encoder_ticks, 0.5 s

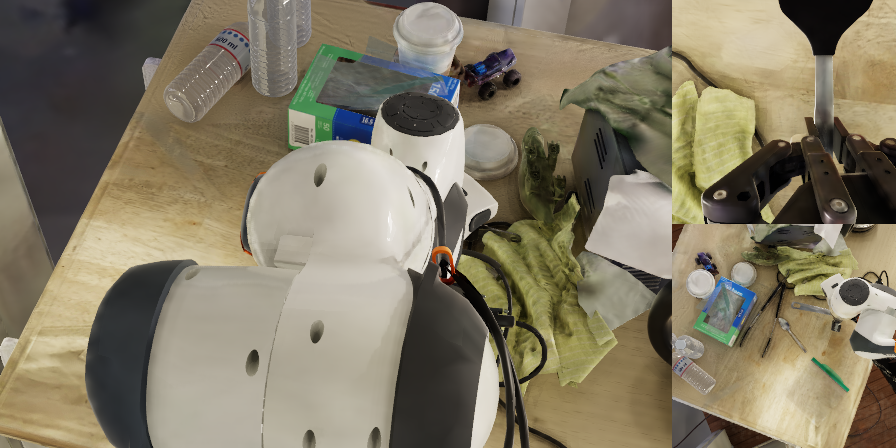R joints -5 4 -45 -140 4 142 -7, 296 -373 77, -3 0 -100, 72 69 -2, 16. Camera -179 112 1134, 48 -39 -79, -63 -78 0
1988,2094,1531,450,2093,3663,1974,16

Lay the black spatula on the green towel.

1968,2165,1565,423,2225,3744,1897,0
